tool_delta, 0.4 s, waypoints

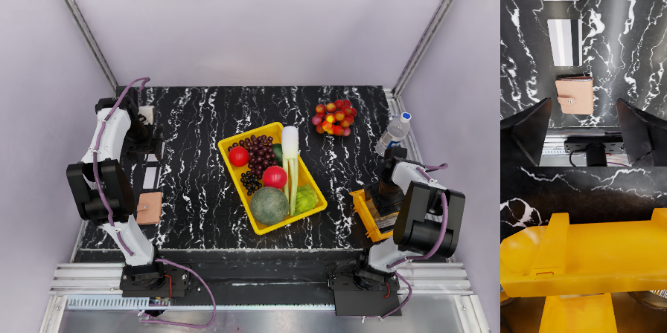R 399 942 391, 25 97 1, 25 -6 -97, 62. L -334 823 514, 1 98 18, 100 -1 1, 71. Camera 963, -1 86 50, 100 1 0

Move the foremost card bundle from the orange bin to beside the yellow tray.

R501500499501500500494 L500500500500500500501
